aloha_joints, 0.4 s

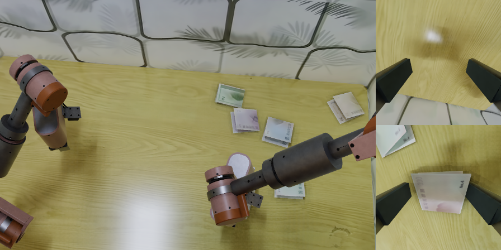R joints -154 -107 149 -104 -71 -63 34, 361 -114 33, 11 -22 -97, -95 26 -16, 78. L joints -121 -89 119 -107 -22 133 32, 464 306 110, -1 1 -100, -95 -31 0, 78. Camera 69 -17 1175, 38 3 -93, 9 -100 0
[-2.119, -1.547, 2.081, -1.871, -0.381, 2.324, 0.560, 0.99, -2.679, -1.876, 2.602, -1.815, -1.241, -1.096, 0.587, 1.00]

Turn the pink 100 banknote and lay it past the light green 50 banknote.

[-2.119, -1.547, 2.081, -1.871, -0.381, 2.324, 0.560, 1.00, -2.745, -1.812, 2.592, -1.731, -1.174, -1.097, 0.412, 1.00]
